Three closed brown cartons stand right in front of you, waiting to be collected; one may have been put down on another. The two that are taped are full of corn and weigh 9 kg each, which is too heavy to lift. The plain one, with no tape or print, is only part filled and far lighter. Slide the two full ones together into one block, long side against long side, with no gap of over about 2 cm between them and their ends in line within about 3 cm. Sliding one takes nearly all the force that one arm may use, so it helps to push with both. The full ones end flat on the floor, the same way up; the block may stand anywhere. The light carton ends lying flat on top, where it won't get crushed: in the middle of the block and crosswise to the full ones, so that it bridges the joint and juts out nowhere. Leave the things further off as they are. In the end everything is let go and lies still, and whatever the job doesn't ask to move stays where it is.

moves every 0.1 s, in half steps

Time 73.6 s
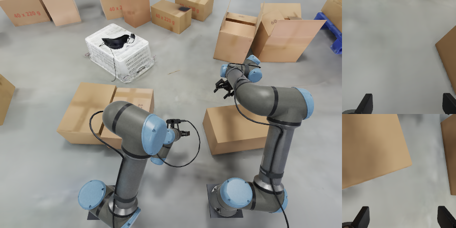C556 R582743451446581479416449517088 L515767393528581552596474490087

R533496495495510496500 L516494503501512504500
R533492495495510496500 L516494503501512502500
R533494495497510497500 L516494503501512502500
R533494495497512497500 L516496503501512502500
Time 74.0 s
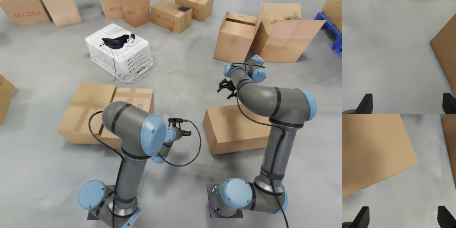C556 R589742450446582480416451525088 L518766394530581550595476482087

R535494496496510499500 L516496503501512504500
R526494497496508499500 L512496503499508502500
R526494497497508497500 L512496501499510502500
R526498495497510497500 L512496501499510502500
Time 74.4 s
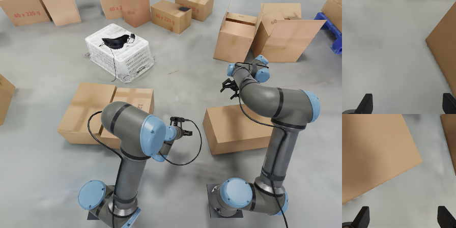C556 R593741450446582481417453530088 L520765394532581549595477477087

R533496495495510496500 L515496504501512502500
R533494495497510497500 L515496504501510502500
R533494495495510496500 L516496503501512502500
R533498493497510497500 L514496502501512504500
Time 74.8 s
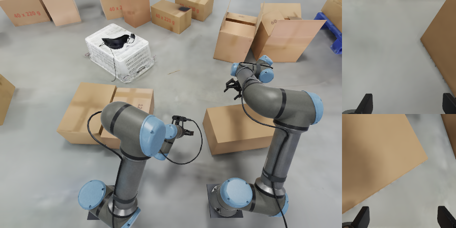C556 R599740449447583482418456537088 L523765395534582547593479469087

R533494495495510496500 L516494501501512504500
R524498497496508499500 L512496501499508502500
R524496497496508499500 L515496500499510502500
R526498495496508499500 L514496502499510502500
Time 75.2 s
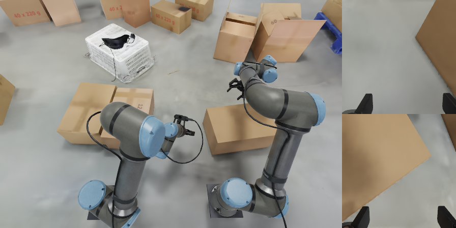C556 R603740448447583483420457541088 L525764395535582545591480464087

R533498495495510496500 L515494504501512504500
R535498496495512496500 L516496503501512502500
R533498495497512497500 L516496503501512502500
R533498493497512497500 L516496503501512502500
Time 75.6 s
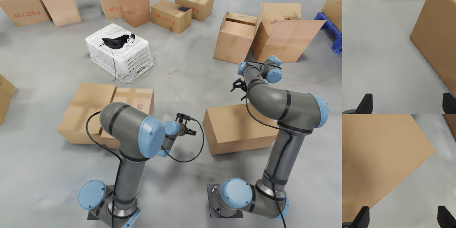C556 R610739447448584485422460548088 L527763395537583542589483457087

R533496495497510497500 L514496502499512504500
R526496495497508497500 L512496501499510502500
R526496497497508497500 L514496502499510502500
R526500495497508497500 L513496504501510502500
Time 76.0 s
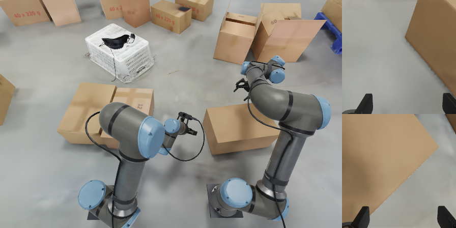C556 R615738446448585486424463553088 L530762396538584540586484451087

R533498493497510497500 L516496503501512504500
R533500493494510498500 L516496501501512502500
R533500493494510498500 L516496501501512502500
R533498495495510496500 L516496503501512502500
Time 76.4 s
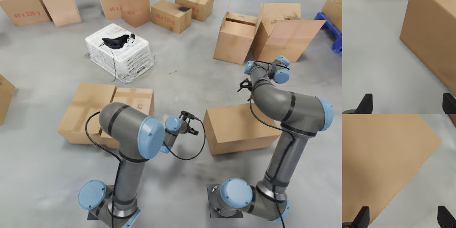C556 R620738445449585487427465558088 L532762396539584538583486446087

R533500493497510497500 L514496502499512504500
R524498495497508497500 L512496501499508502500
R526498495496508499500 L512496501499508502500
R526500495497510497500 L514496502501508502500
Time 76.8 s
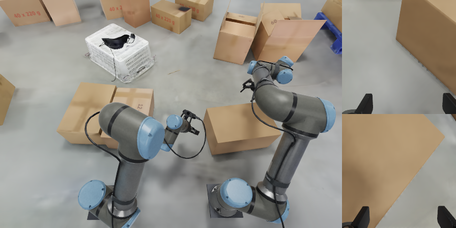C556 R626738444450586488430468563088 L534761397540585535580487441087

R533500493497512497500 L516496501501512504500
R531502492497510497500 L516496501501512502500
R533498493495510496500 L516496503501512502500
R533498493495510496500 L516496503501512502500
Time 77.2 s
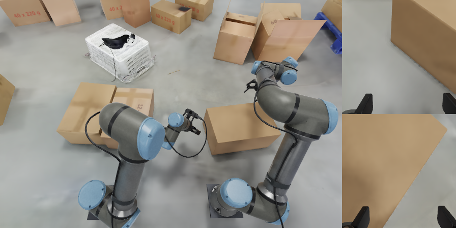C556 R631737443451586489433470568088 L536760397541585533576489436087

R533500493495512496500 L516498503499512504500
R524502495496508499500 L513498500499510504500
R524502495496508499500 L515498500499510502500
R527504493496508499500 L513496500501510502500
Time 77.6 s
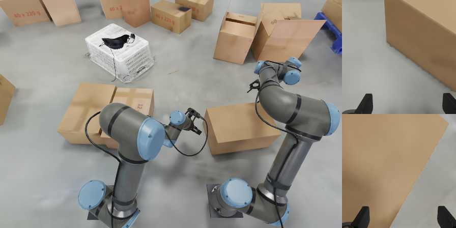C556 R636737442451587489436473572088 L538760398541586530572490431087

R534502491497510497500 L516496503501512502500
R534504491497510497500 L514498502501512504500
R532502491495510496500 L516496503499512502500
R533502493495510496500 L516498501499512504500
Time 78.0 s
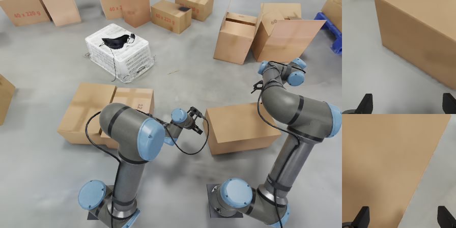C556 R642737440452587490441476577088 L541759398542587527566492425087

R533502493495510496500 L516498501499512502500
R525504493496508499500 L512498501501510502500
R525504493496508499500 L513500500501510502500
R526504491496510499500 L512500501499510504500
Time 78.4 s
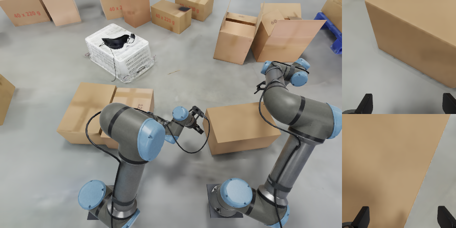C556 R647738439453588491444479580088 L543758399542587525561493421087

R532504491497512497500 L516500501499512504500
R532506491497512497500 L514500502499512504500
R532506491495510496500 L514500502501512504500
R532506491495510496500 L515500500501512504500
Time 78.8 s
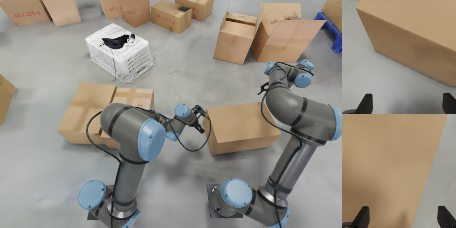C556 R653738438454589492450482584088 L546757399542588522556495417087

R532504489495510496500 L517500499499512502500
R524504490496508499500 L513500500499508502500
R523506492496508499500 L512500501499508502500
R524508490496508499500 L512500501501510504500
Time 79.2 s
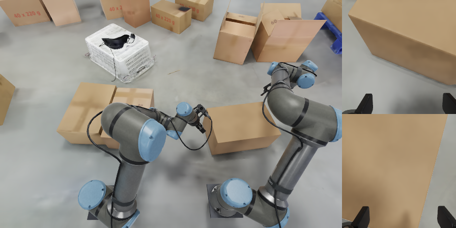C556 R657739436455589492454485587088 L548756400542589520551495414087

R531510488497510497500 L516500501501512504500
R532510489497510497500 L516500501499512504500
R531510488497510497500 L515500500499512502500
R531510486495512496500 L515500500499512502500
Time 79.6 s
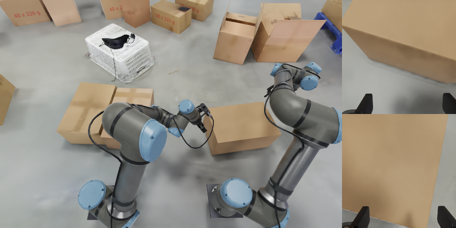C556 R662740434456590493458487590088 L550756400541589517545496411087

R531508486495512496500 L515500500501512504500
R524508490496508499500 L512502501499508504500
R522510490496508499500 L512502501501510504500
R520512487496508499500 L512502501499510502500
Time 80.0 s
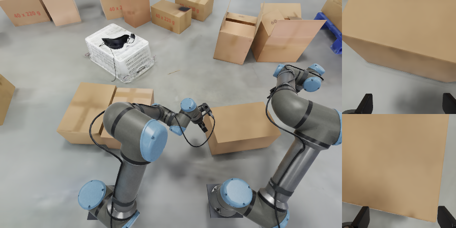C556 R667741432457590493464490593088 L552755401541590515539498408087

R526516483495510496500 L516500503501512502500
R526518483497510497500 L516500501499512504500
R526518483495510496500 L515500500499512504500
R524516482497512497500 L515500500499512504500
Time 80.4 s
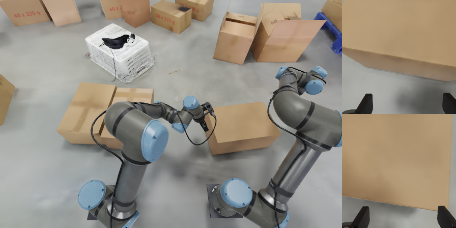C556 R671743429459591494469492595088 L554754401540591512533498406087

R523514484495510496500 L515500500501512502500
R518512487496508499500 L513500500501510502500
R514510489496506499500 L511502499499508502500
R508516486498506499500 L509502498499506502500
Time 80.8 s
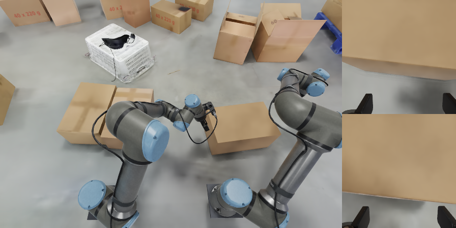C556 R675746426460591494474495597088 L557754401539591510527499404087

R506516485499508498500 L511502499499508502500
R508514486499506498500 L511502499499508502500
R507510490497506497500 L510502501499508504500
R507510490 L508502500499506502500
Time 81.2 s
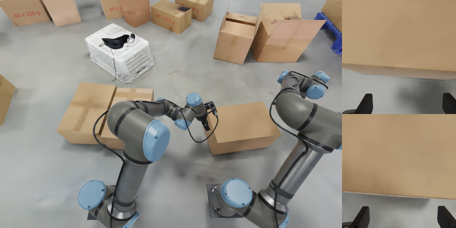C556 R676748424461592494477497597088 L558753402539592508523499403087

R505510491498506499500 L506502500
R505510491 L506504500499504502500
R504508493498506499500 L506504500
R504506493 L507504498499504502500
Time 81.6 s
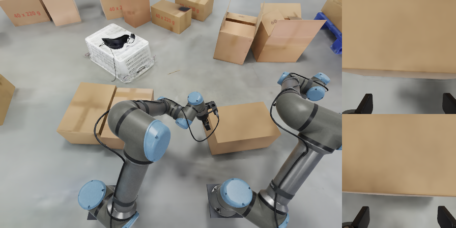C556 R677750423461592494480498598088 L559753402538592507520499402087

R504506493 L505504497500504500500
R502506494498502499500 L504504499
R502506494 L504502499499504502500
R501506496 L504504499
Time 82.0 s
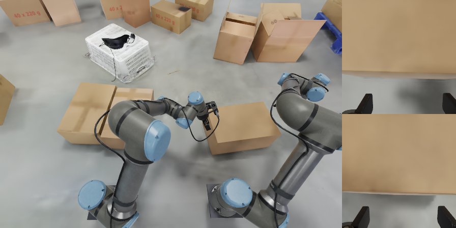C556 R678750422461592494482499598088 L560753402538592507519500402087

R501506496500502500500 L504504499
R503504497 L504504499500502500500
R502506494498504499500 L504502499
R501504496 L504504499499504502500
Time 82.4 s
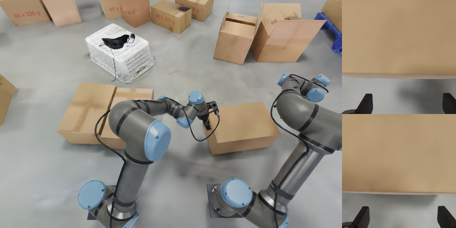C556 R678751421461592494483499599088 L560753402538592506517500401087

R502504494 L502504499
R503504497 L504504499
R504504495500502500500 L503504497500502500500
R503504497 L504504499
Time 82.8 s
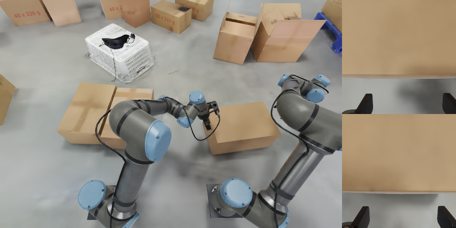C556 R678752420462592494484500599088 L561753402537593506516500401087

R501506496501504498500 L502502499
R501504498 L502502499499502502500
hold
hold
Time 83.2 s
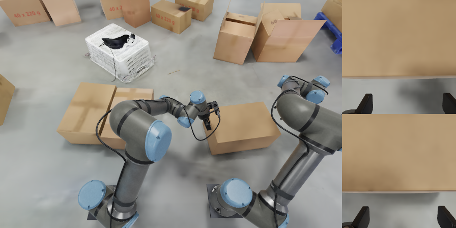C556 R679753420462592495485500599088 L561753402537593505515500401087

hold
hold
R498510499 L502512501
R498524499 L504524501
R496534499 L506532502
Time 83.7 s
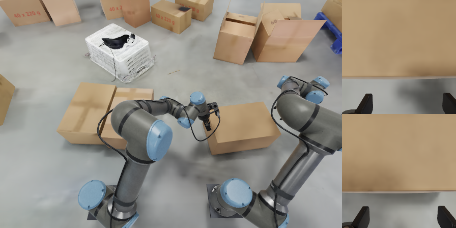C556 R679755420463593495485499599088 L561756402537593505515500401087

R496538501 L506532502
R496534501 L506530502
R496536501 L504530501
R494536500 L503530503
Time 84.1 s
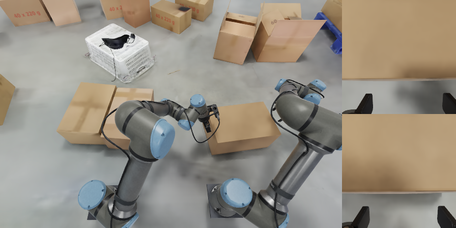C556 R678760420463593495485499599088 L562761402537593505515500401087

R494538500 L503532503
R494538500 L504534501
R496536501 L506530502
R494536500 L506530502
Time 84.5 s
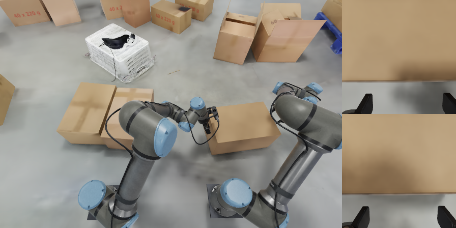C556 R678766420463593495485499599088 L563767402537593505515500401087

R492534500 L508532502
R490536497 L508534500
R490536499 L508532500
R494530500 L504522501
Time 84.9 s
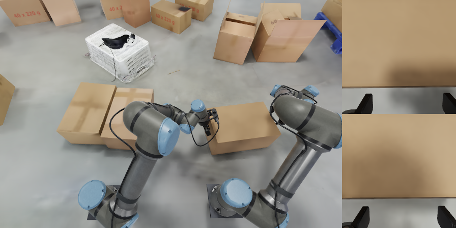C556 R676771420463593495485499599088 L564773403537593505515500401087

R490512499 L508506502
R488498499 L510492503
R486490498 L512486501
R491486502 L508488500
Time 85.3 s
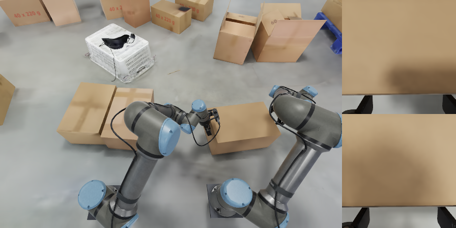C556 R675772419462593495485500599088 L565772403537593505515499401087

R492486500 L508484502
R492488500 L508482502
R490488499 L508480502
R492488500 L508482502
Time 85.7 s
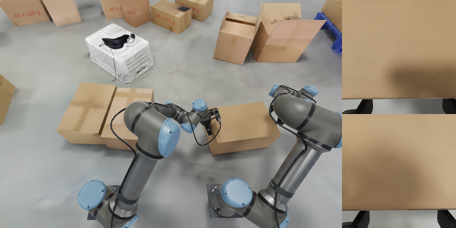C556 R674770419463593495485500599088 L566771403536593505515499401087

R490486499 L510480503
R490486499 L512476503
R490478499 L510466503
R491472502 L510458503
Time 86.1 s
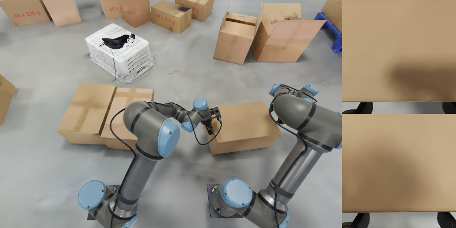C556 R673766419463593495486500599088 L566769403536593504515499401087

R493466502 L510452503
R495464503 L510452503
R495464503 L508452502
R495464503 L508452502
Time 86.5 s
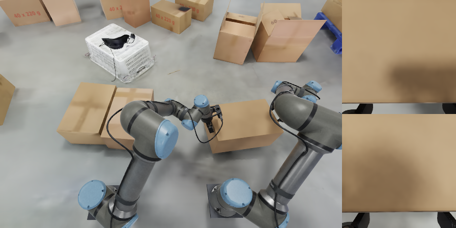C556 R673761419463593495486500599088 L567763403536593504515499401087

R495476503 L507462504
R495486503 L507474504
R494496500 L508484502
R494498500 L508486502
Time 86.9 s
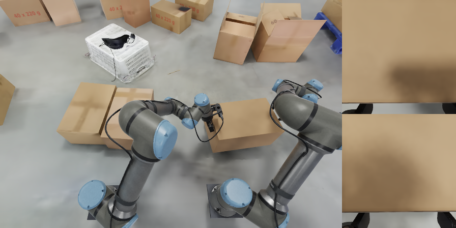C556 R673758419463593495486500599088 L567760403536593505515499401087

R494498500 L508486502
R495500503 L508486502
R495500503 L508486502
R495500503 L508486502
R494500500 L508486502
R494500500 L508486502
R494500500 L508486502
R493500502 L508486502
R493500502 L508486502
R493500502 L508486502
R487492502 L499478504
R479482502 L490468505
R472476502 L484462506
R470474502 L482462505
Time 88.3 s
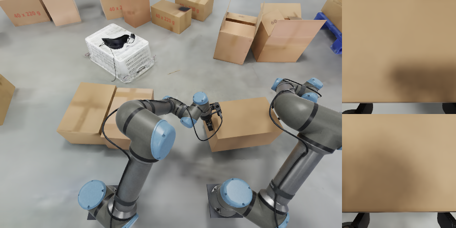C556 R671755419463593495485500599088 L564757403536593505515499401087

R470476502 L482464505
R470474504 L481464507
R472476504 L481466507503502497500
R474476503 L484466506
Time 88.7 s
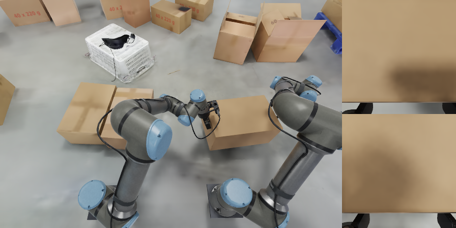C556 R667752420463593495485500599088 L561753404536593505515499401087

R474478503498502501500 L482466505
R472476502 L482466505
R470476504 L479466506
R470474502 L480466505
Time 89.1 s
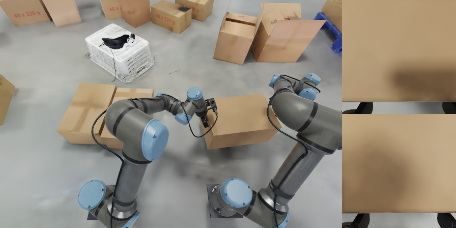C556 R663747420463593494486501599088 L556749405536593505514500401087

R470476502 L479466506
R470476502 L480466505501502498500
R470476504 L481466507
R474478505 L484470506
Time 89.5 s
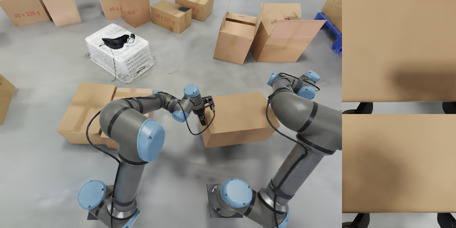C556 R659743420463593494487501599088 L552744405536593505514500401087

R472478502 L482472505
R470478502 L480470505
R468476501 L478468504
R470478504 L480468505
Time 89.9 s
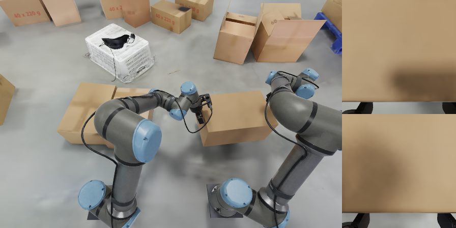C556 R655740420463593494487501599088 L548741406536593505514500401087

R470478504501502502500 L480468505501502498500
R468476503 L477468506
R468476503 L477468506
R472478504 L482472505
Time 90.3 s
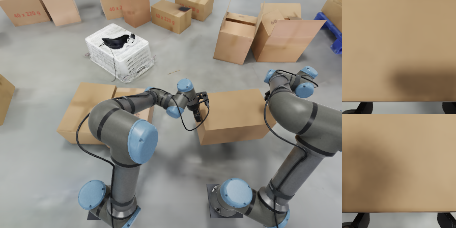C556 R651736420462593495488500599088 L544737407537593504513499401087

R472480502 L482472505
R470480502 L480472505
R466480503 L476470503
R468478503 L477470506502502499500
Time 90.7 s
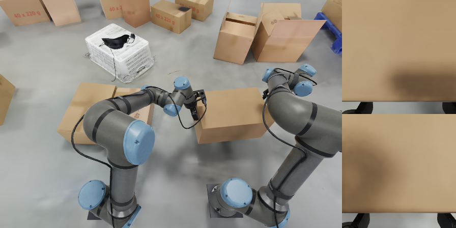C556 R646732421462593495488500599088 L539734407537593504513499401087

R468478503 L477470506
R468478501 L477470506
R466480503499502502500 L476470503
R470482502 L480474503
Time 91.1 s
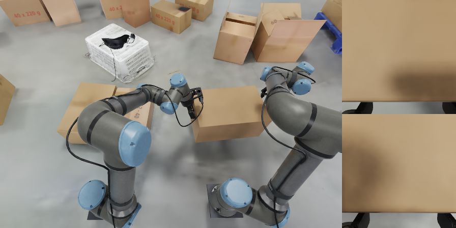C556 R642729421462593495488500599088 L535730408536593504512500401087

R470482504 L480474505
R470482502 L480474505501502498500
R466480503 L476472505
R466480503 L476474505
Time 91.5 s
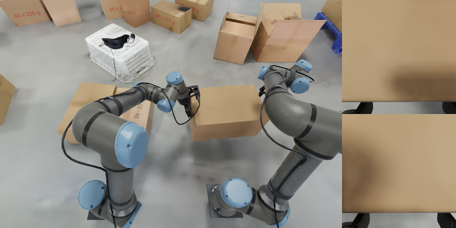C556 R637726421462593496489500599088 L530727409536593504512500401087

R466480503 L476474505
R466480503 L476474505
R466480503 L476472503
R468482503500502500500 L480476505501502498500
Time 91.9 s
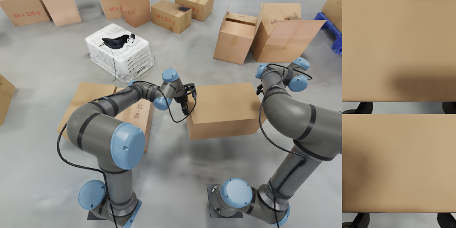C556 R632722421462593496489500599088 L525724410536593504512500401087

R468484501 L480476505
R468484503 L477478506
R465482504 L476474505
R463482504 L474476505
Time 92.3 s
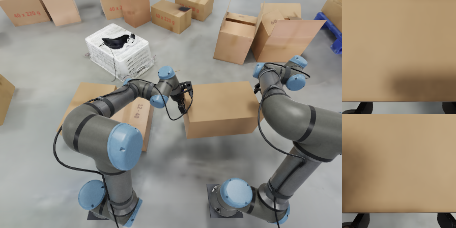C556 R628720422463593496490500599088 L521721411537593503511499401087

R464484502 L474476505
R464484502 L474476505501502498500
R464484502 L476476505
R468484501 L479478502
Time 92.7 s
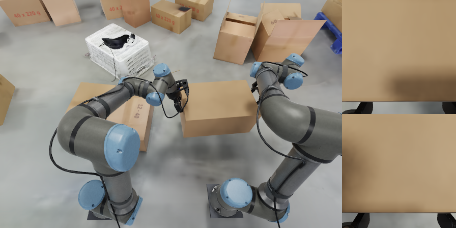C556 R622717422463593496490500599088 L515718411537593503510499401087

R468486501499502502500 L478478504
R466486503 L478480504
R462486503 L473480507502502499500
R462486503 L474480505
